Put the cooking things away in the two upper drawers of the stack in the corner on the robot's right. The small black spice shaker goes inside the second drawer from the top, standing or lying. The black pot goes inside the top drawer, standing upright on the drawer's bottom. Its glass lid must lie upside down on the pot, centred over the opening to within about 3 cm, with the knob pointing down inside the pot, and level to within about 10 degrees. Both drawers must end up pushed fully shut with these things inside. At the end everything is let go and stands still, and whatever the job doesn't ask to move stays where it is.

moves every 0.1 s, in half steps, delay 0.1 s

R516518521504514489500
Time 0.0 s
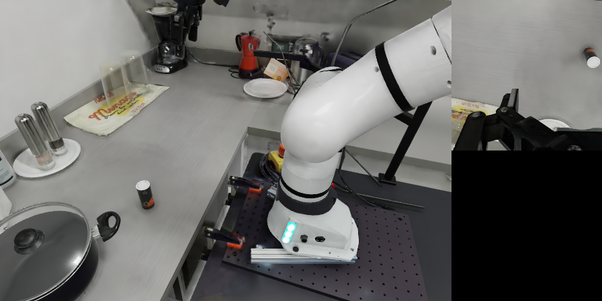C539 R476562418486597518475514404088e589501344

R529536541509528478500
R554560572518546460500
R571578595522560447500
R585590609525568439500
R591596616526572437500
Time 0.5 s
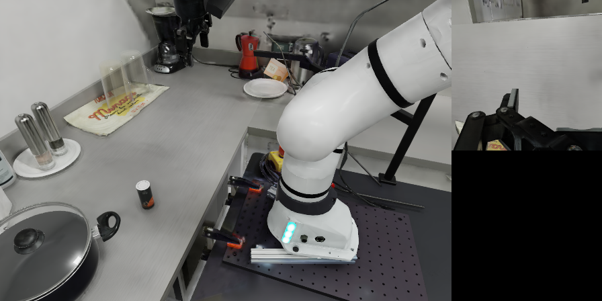C539 R484571426507596526459527413088e580497344

R598600619529572436489
R604602621530572437489
R606606620531568441484
R607612618531564446493
R609618612529560451487
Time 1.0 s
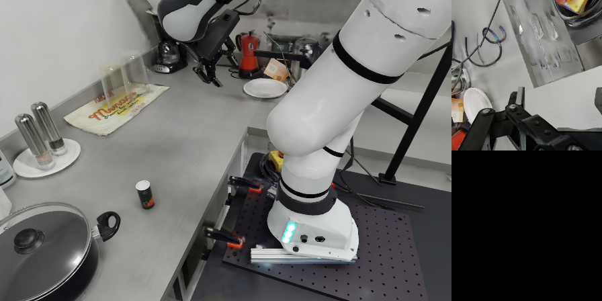C539 R505591446553579529443559443072e553488355

R609622608529556458493
R607628601529552464487
R609632595527548469493
R610638589526546476488
R609644584526542482493
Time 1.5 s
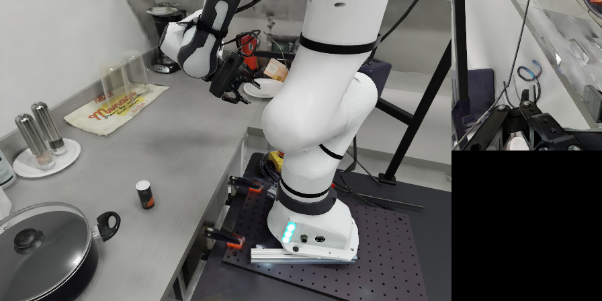C539 R528615461578560519445579474055e532491382

R608652577525540490491
R605658572526540495495
R604662563525538501500
R603666561526538506500
R602668552525538507500
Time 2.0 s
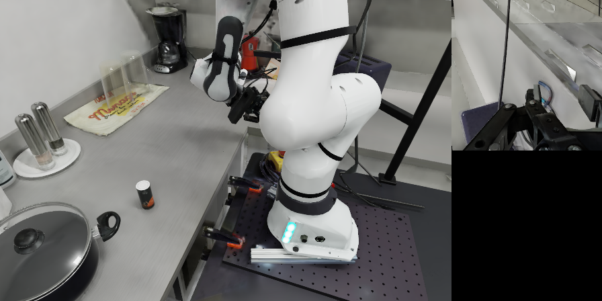C539 R549642471584554505446584500046e522506407

R603670545526538510500
R599670538525536512500
R596670530525534512500
R588656521524526509500
R580644513523520507500
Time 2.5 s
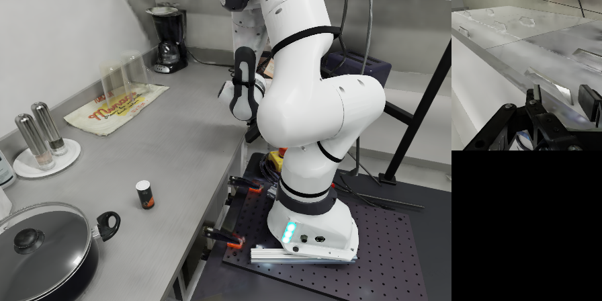C539 R568672475579560493443578524046e522525426

R566614512522512504500
R554588514519506501500
R532554517515502499500
R516528519511500500500
R506512519506498500500
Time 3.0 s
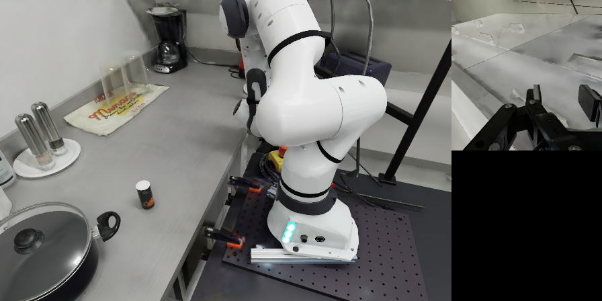C539 R579690474578562493444574536046e523539434

R502504518
R501502515
R501502513
R503502510
R504504506
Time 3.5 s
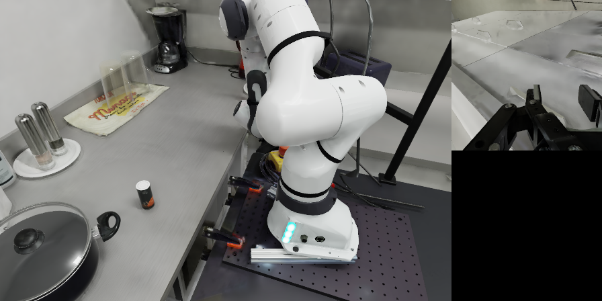C539 R579690476578562495444574537046e523541434

R503504503
hold
hold
hold
hold
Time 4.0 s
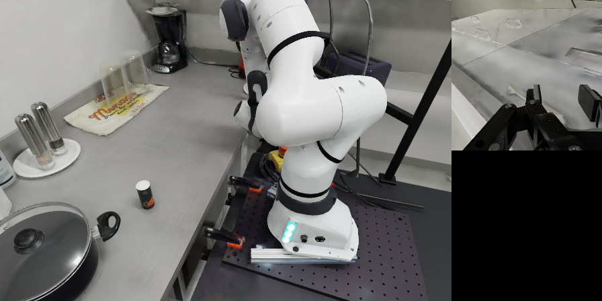C539 R580691477578562496443573537046e523541435

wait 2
R511504504504500500500
R522510510509498499500
R542518525517494496500
R558524533521490491500
R554520538523486490500
R542514542522484487500
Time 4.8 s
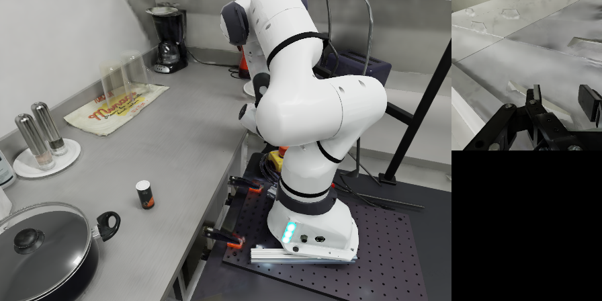C539 R586693480579561503443571542046e524544436

R526506538518484486500
R514500535516484485500
R508498531513488488500
R505496526510490491500
R505496521507492492500
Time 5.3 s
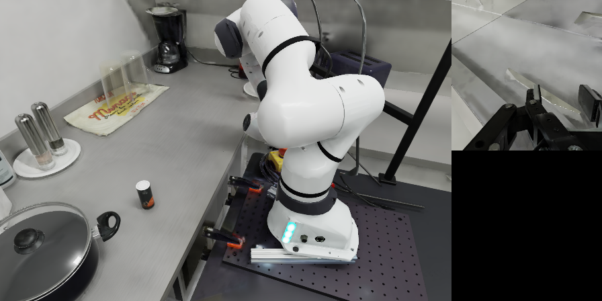C539 R592695485582555515445571544046e519551436

R506494517507494494500
R503494514504494495500
R500494511
R499494508
R497494507
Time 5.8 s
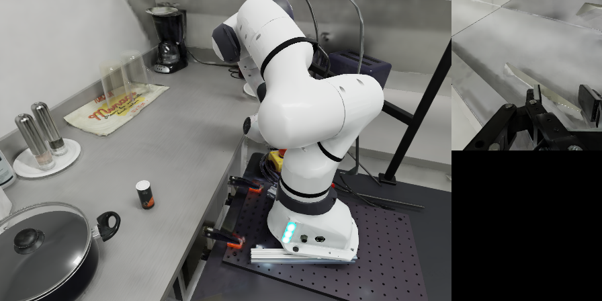C539 R593695486583553518445571544046e517553436

R497494507
R498494506
R499496504
hold
hold
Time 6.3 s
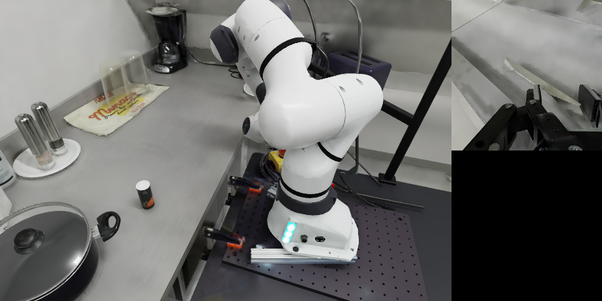C539 R592694487583552520445571544046e516553435

hold
hold
R501500498500502500460
R501500498500502500460
R501498498500502500460
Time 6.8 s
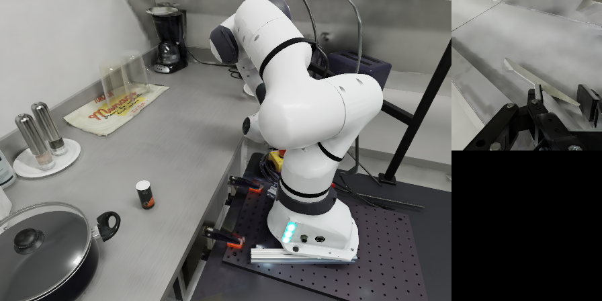C539 R592694487583552520445571544041e516553435

R505496498500502500461
R505496498500502500461
R503496497500502500461
R505496498
R505496498
R505496498
R503496497
R503496497
R503496497
R503496497
R503496497
R503496497
R503496497
R503496497
R503496497
R503496497
R503496497
R503496497
R503496497
R503496497
R500496489
R494498483498502499490
R491498477496502500490
R491498473493504502490
R489498468488504504490
R486498463485504505490
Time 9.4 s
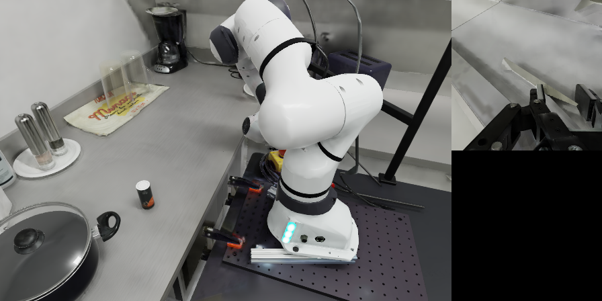C539 R592694487583552520445571544039e516553435

R485498456480504507490
R482498451475506510490
R482498446472506511490
R481498443469506514490
R480498441466506515490
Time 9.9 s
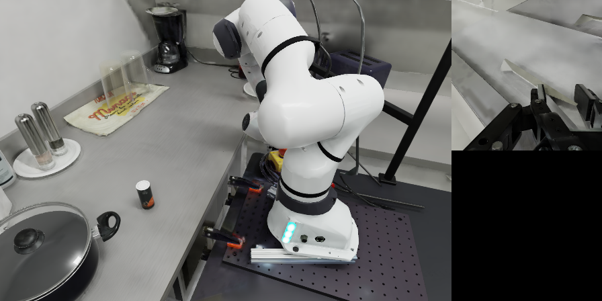C539 R590694484581556513443573538037e519550436

R479498438466506515490
R477498436466506515490
R478498434469506514490
R477498436472506513490
R479498438477504510490
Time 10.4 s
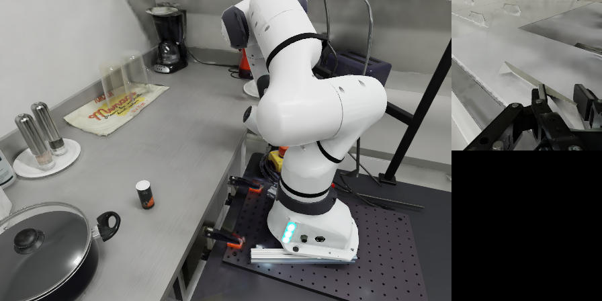C539 R588694478577563501439574527036e524545436

R481498443482504508490
R481498448485504507490
R484498453487502506490
R485498456487502506490
R487498461490502505490
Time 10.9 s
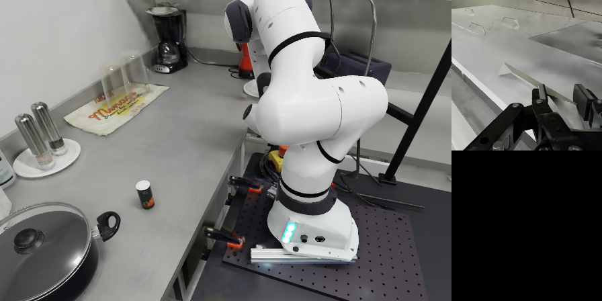C539 R586694472575566496437574523035e527542436

R488498465490502505490
R490498470492502503490
R491498473492502503490
R492498476492502503490
R492498476492502503490
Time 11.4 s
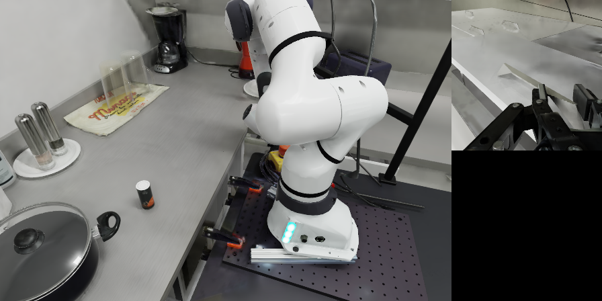C539 R586694471575566495436574522035e527542436

R491498477495502502490
R494498481
R496498488
R498498495
hold
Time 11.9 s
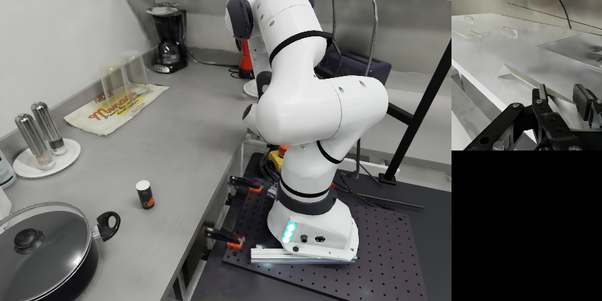C539 R584694467574567492435574520035e527540435

R503498508
R503498510
R503498510
R503498510
R503498510
R503498510
R503498510
R503498510
R503498510501500498518
R503498510501500498518
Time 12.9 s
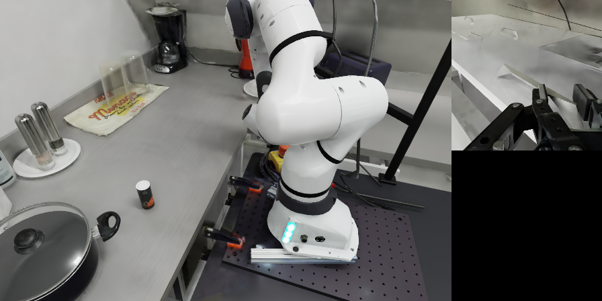C539 R584694466574567492435574520035e527540435

R503498510501500498518
R498502510500496500511
R493506506
R492508503497494501500
R492508503497494501500
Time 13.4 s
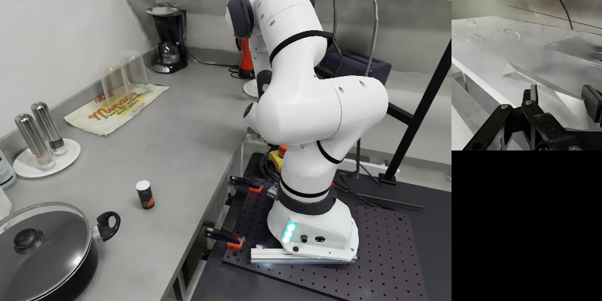C539 R586693467574567491436574522052e527540435

R493508502497494501500
R494508500
R494508498
R497508497
R500508496
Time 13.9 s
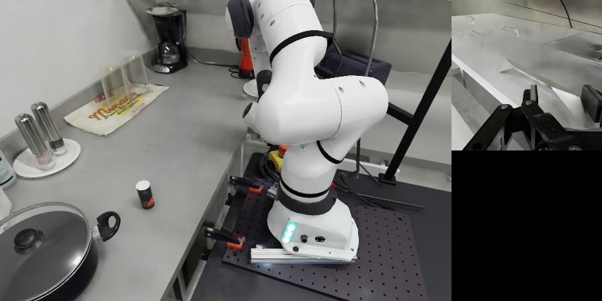C539 R585693468574567492436574521052e527540435

R485494494496498505500
R468480494492496510500
R453460510490490515500
R446442524487488518500
R447430527486486520500
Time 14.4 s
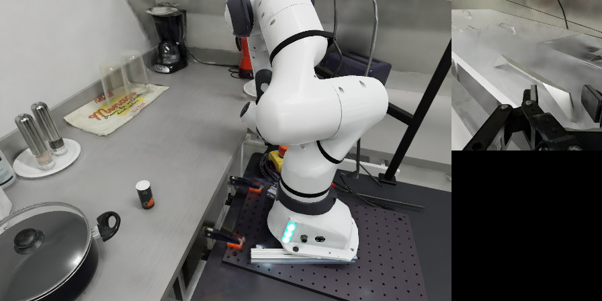C539 R581693470573569494433573514052e527538434

R450430524483484521500
R452442520478470519500
R447458514470460516500
R445476509467450513493
R443490510466442511493
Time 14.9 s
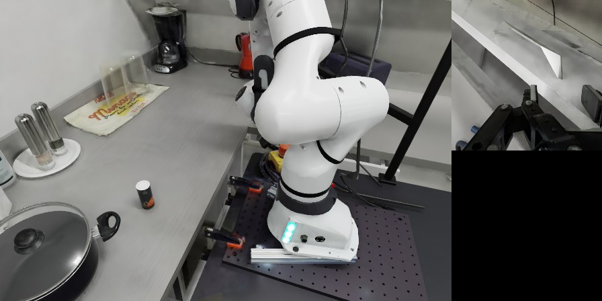C539 R571684477567574498426566490051e529529431

R445500515465436508492
R446504518465434508500
R447508527467432507500
R447514538470432506500
R449520545474438507500
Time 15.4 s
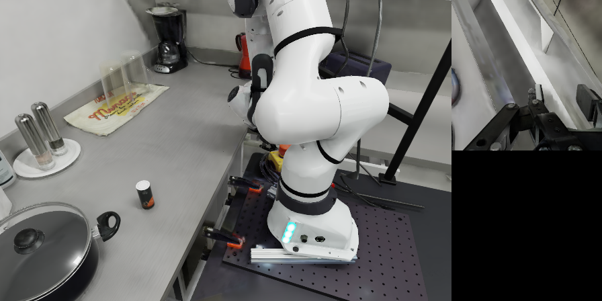C539 R561685481563577508438557446042e528528430

R452528548477444509500
R449530532482456513500
R445530515484464515500
R460522504489478513500
R475514503495488509500
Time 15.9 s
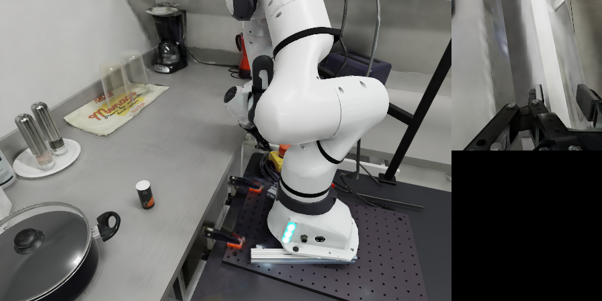C539 R552688486555582517457545422042e528530431

R488508504498496506500
R494506504
R494506504
R497506503
R497506503
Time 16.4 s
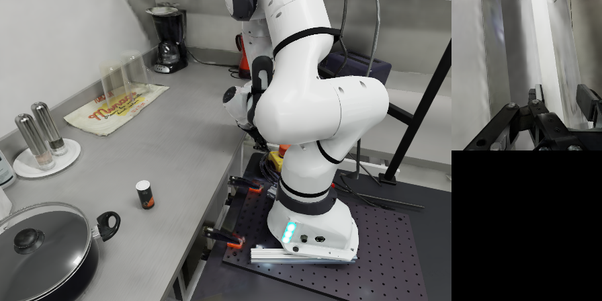C539 R550689486554583517459543420042e527530431

R499506502
R500504500
hold
hold
hold
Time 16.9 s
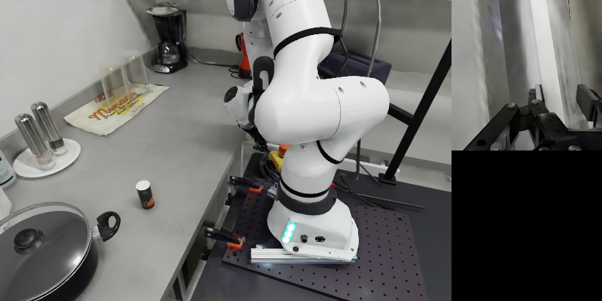C539 R550689487552584517458542420042e528531431

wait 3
R492500493497498501500
R484500485497496503500
R480500480496494505500
R480500475494494504500
R475498469494494504500
R471498463493494506500
R466498459493494508500
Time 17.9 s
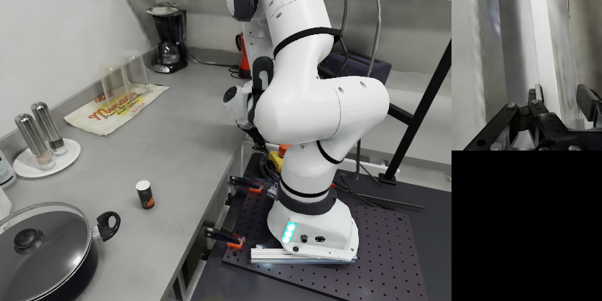C539 R549690486551584517460541418042e528531431

R461498455493494508500
R456500451492494510500
R451500449492492510500
R448498446491492512500
R447498443491492512500
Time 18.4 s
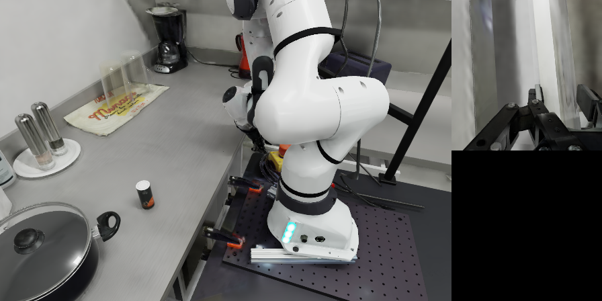C539 R546690484549585516462538416042e528530431

R446496441491492512500
R446496441491492512500
R442494437491492512500
R443494436489492513500
R443492431489492513500
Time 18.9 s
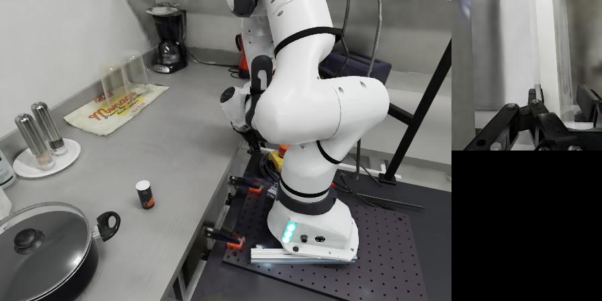C539 R540691478545588515464533413042e528528430

R442492429488492515500
R439492423488492515500
R438492421487494517500
R438490416487494517500
R437490414485496518500
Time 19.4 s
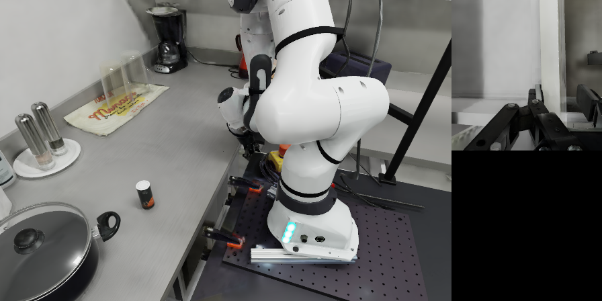C539 R533691470539591512466526410042e528526428

R438490410485496518500
R441490409485498518500
R443488408485498516500
R446488407485500516500
R448488405485500516500
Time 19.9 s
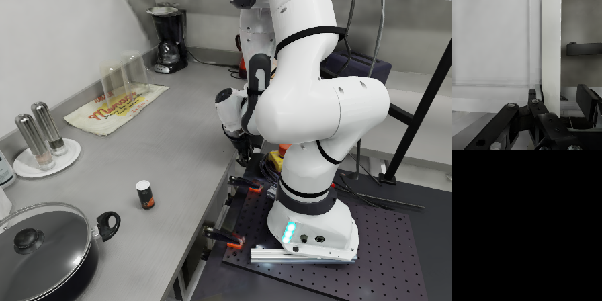C539 R525691460531595506467517407042e528524427

R451488404485502516500
R453488403485502516500
R455488404484502515500
R458488407484502515500
R461488410484502513500
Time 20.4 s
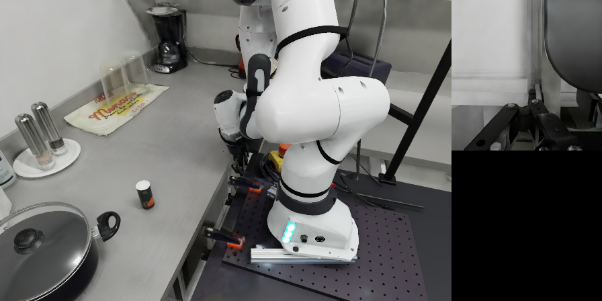C539 R519691448523597500466508406042e528523426

R467488417487504512500
R472488423488504510500
R477486431490504509500
R479486436491502507500
R485486445492502505500
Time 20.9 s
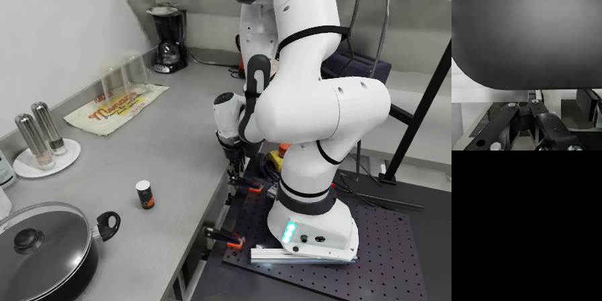C539 R514691438517598494466500406042e529522426

R486486452492502505500
R490486460494502504500
R491488467495502502500
R494488472
R495488473
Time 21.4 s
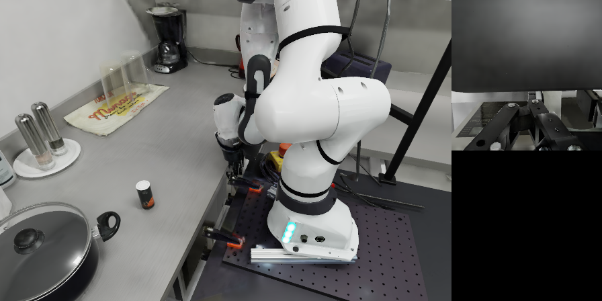C539 R513691435516598491465497406042e529522426

R495488473
R495488473
R497488475
R498488478
R499488485
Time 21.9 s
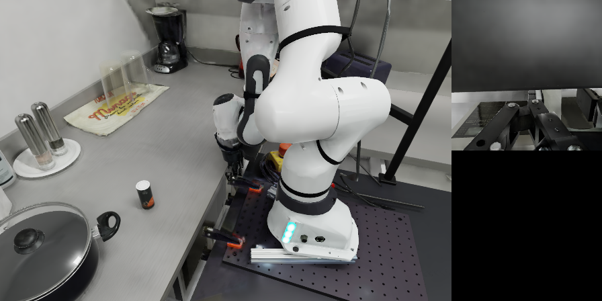C539 R512691433515598490465496406042e529522426

R504492495
R506496500
R506498500
R506502500
R504502500
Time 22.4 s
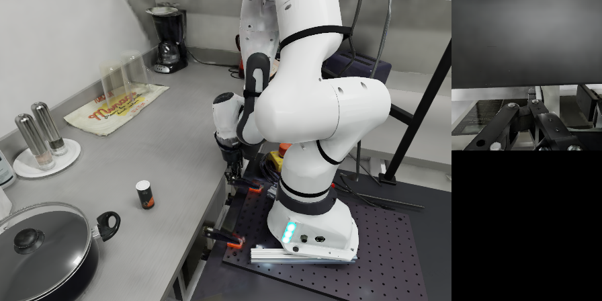C539 R511689431515598490465496406042e530520425

R504504500
R504504500
R504504500
R504504500
R504504500
R504504500
R506484507
R506466513
R502428524502494494500
R497394535505486491500
R490364539505474487500
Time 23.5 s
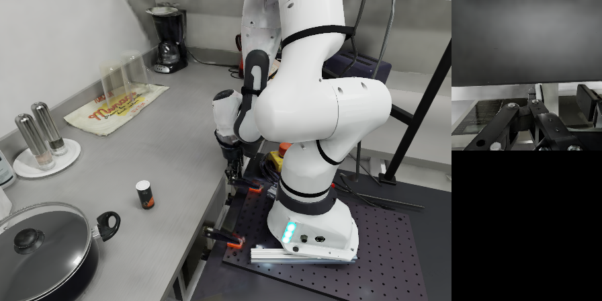C539 R512686432515598488465494406042e531517422

R487344540506466485500
R442362523498448489508
R400386505489434494509
R358420480480426501517
R331444466471424508510
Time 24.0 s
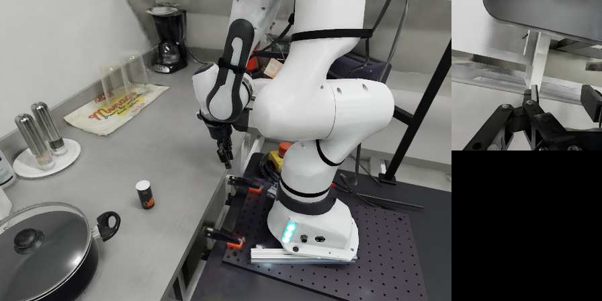C539 R502664432524597490492492401052e533502406

R319460459466428515518
R309466457462432520510
R305470451458438525518
R303470444455442528510
R305466439453446533514
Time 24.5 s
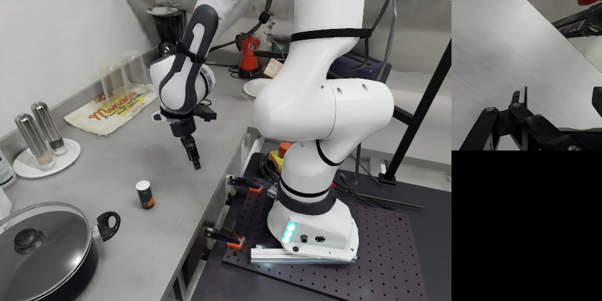C539 R473656418522595480538473412075e528502404

R306462435452448537505
R312456433450452541505
R317450430449456543500
R322444428447460544500
R325438427444462547500
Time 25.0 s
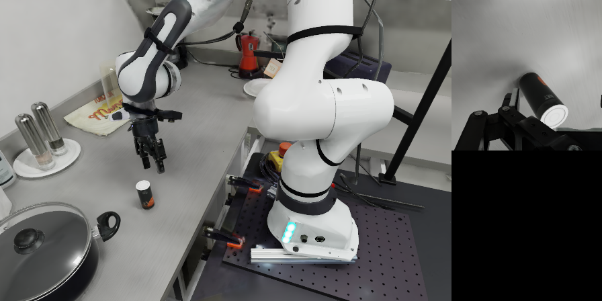C539 R444648400513591460571463440085e523511414

R326432423442462551500
R326428419439464554500
R328424413435466559500
R330422407432468560500
R335424401430472561500
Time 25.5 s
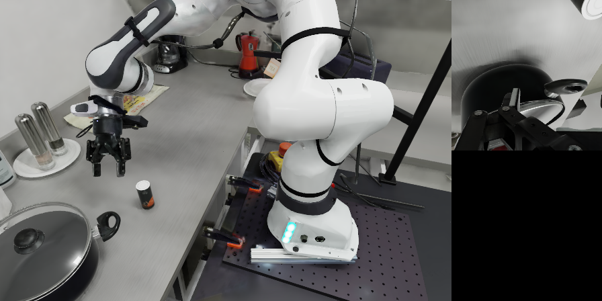C539 R418636380502575433593473474085e519526425

R340426396428474560500
R362448396433476552500
R380468399438480545500
R412498417450484530500
R436520433461488519500
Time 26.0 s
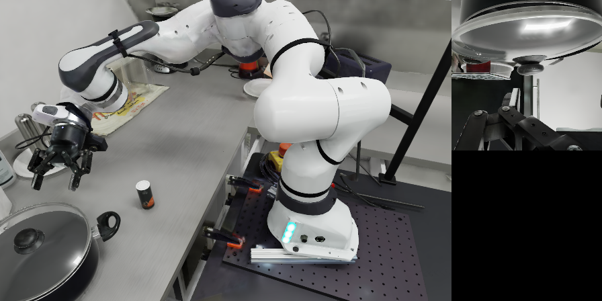C539 R398625355499545411600500498085e509549431

R454520470475494510500
R463514501485498505500
R470506523492502503500
R473502532
R475500531
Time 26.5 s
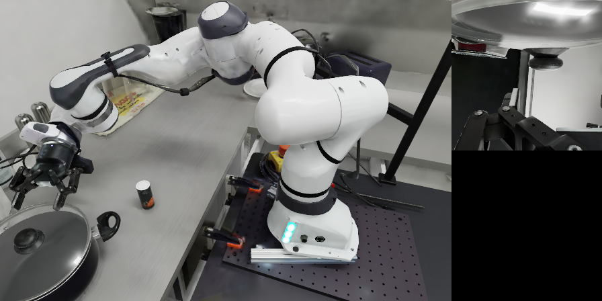C539 R394627346502533406600506504085e502562430

R479502528
R480504524
R485506516
R489506507
R494504500
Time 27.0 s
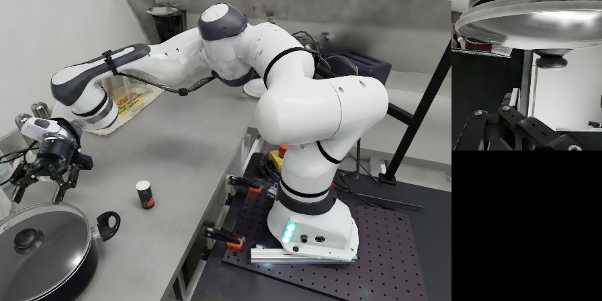C539 R391627350500532405600506502085e502563430

R499504497
hold
hold
hold
R503500503
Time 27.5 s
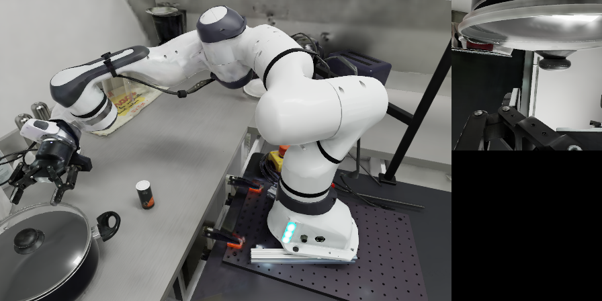C539 R391627349500531405600506502085e501564429

R503500503
R503500503
R503500503
R503500503
R503500503
R503518480
R506538457
R503544435
R500550421
R495542423
R493534433e475506482
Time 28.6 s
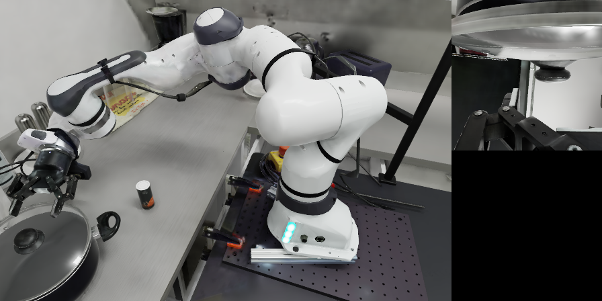C539 R392631342502532405600506504085e499565428

R493526450e480500486
R493520463
R494514472498506499500
R493512478498506499500
R494508483498506499500
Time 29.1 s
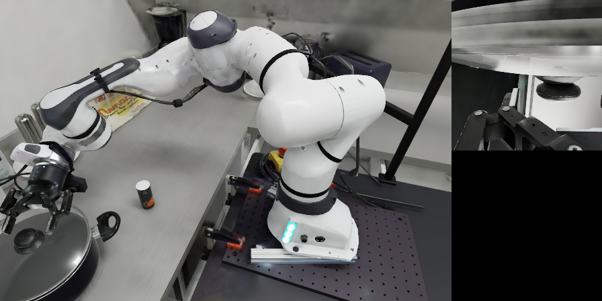C539 R392635334502533406600506505085e496565426

R495508485498506499500
R494506487498506499460
R493506489498506499460
R493506489498506499460
R493506489498506499460
